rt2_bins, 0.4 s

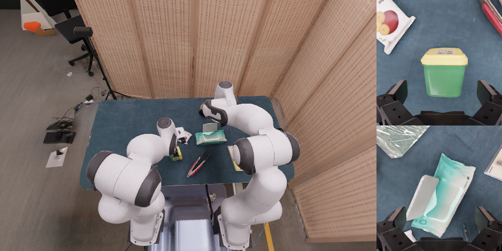R 549 -151 189, -2 -2 -100, -82 -57 3, 85. L 368 118 130, 6 -9 -99, -94 -35 -3, 85. Camera -147 33 1242, 53 0 -85, 4 -100 2

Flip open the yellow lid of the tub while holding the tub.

0 128 128 128 128 129 127 0 127 119 126 158 143 128 0
